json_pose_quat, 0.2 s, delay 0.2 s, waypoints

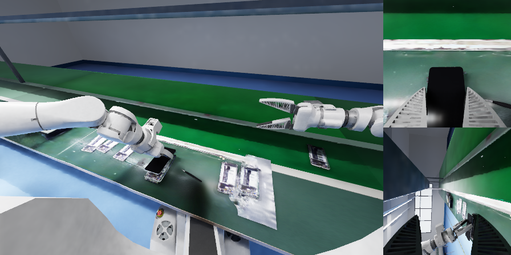R 265 -243 274, 38 91 -16, 0 -17 -99, 107. L 230 176 68, 47 -17 -87, -34 -94 0, 75. Base. Camera -235 26 572, 81 2 -59, 2 -100 -1
{"right": {"position": [0.265, -0.243, 0.274], "rotation": [0.632, -0.750, 0.125, -0.149], "gripper": 0.107}, "left": {"position": [0.230, 0.176, 0.068], "rotation": [0.044, 0.952, -0.165, 0.255], "gripper": 0.075}, "base": [0.000, 0.000, 0.000]}

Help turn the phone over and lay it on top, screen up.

{"right": {"rotation": [0.634, -0.749, 0.128, -0.144], "gripper": 0.109}, "left": {"position": [0.229, 0.177, 0.055], "rotation": [0.044, 0.952, -0.164, 0.254], "gripper": 0.071}, "base": [0.000, 0.001, 0.000]}
